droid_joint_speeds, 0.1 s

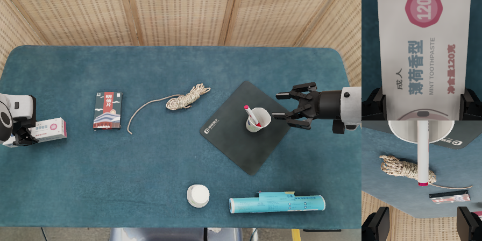R joints -33 13 9 -125 58 113 2, 538 -304 198, 23 77 -59, -96 29 0, 55. L joints 13 17 11 -132 -7 148 63, 478 475 74, 0 -1 -100, -98 -22 0, 50. Camera 233 -21 857, 36 1 -93, 3 -100 0

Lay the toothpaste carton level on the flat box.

[0.00, 0.00, 0.00, 0.00, 0.00, 0.00, 0.00, 0.35, -0.21, 0.01, -0.05, 0.03, 0.02, -0.01, -0.27, 0.88]
